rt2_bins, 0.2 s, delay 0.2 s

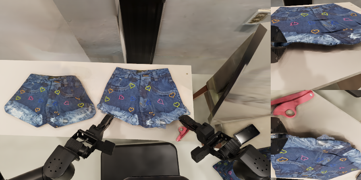R 289 -218 31, 54 46 -71, 68 26 69, 9. L 309 153 33, 61 -36 -70, -66 26 -71, 9. Camera 215 27 913, 26 -1 -97, -4 -100 0

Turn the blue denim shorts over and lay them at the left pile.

0 128 128 128 127 128 127 255 128 129 128 128 128 128 239
